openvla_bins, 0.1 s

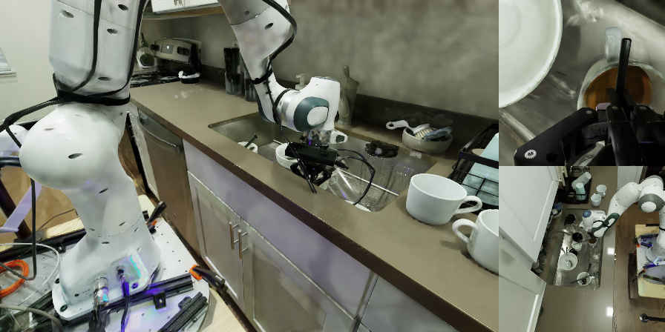R 189 80 783, -3 90 44, -88 -23 41, 7. Camera 348, -2 -87 -50

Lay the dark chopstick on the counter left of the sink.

128 123 125 128 128 128 1
